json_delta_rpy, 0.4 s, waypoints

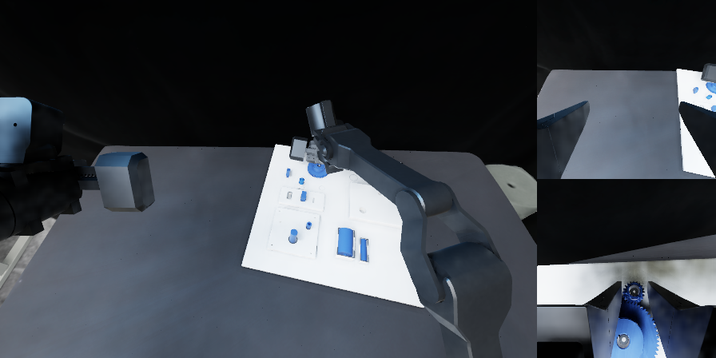R 603 -134 31, 62 -16 -77, -25 -97 0, 24. L 354 241 294, 80 -3 -60, -3 -100 1, 86. Camera 157 14 537, 58 2 -81, 1 -100 -2

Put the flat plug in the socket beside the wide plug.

{"right": {"position": {"x": -10.0, "y": -3.6, "z": 18.2}, "rotation": {"roll": -0.2, "pitch": -0.8, "yaw": 0.3}, "grip": 0.70}, "left": {"position": {"x": -0.2, "y": -0.2, "z": -0.2}, "rotation": {"roll": 0.1, "pitch": 0.0, "yaw": -0.1}}}
